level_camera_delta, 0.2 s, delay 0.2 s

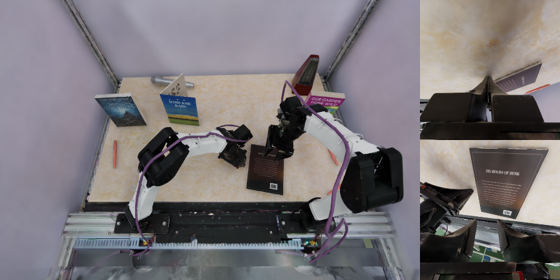R 208 747 341, -29 95 4, 93 30 -22, 44. L 107 850 348, 21 97 12, 58 -22 78, 0. Camera 863, -3 87 48, 100 4 0

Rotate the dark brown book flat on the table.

R550544488501496495501 L500500500500500500500
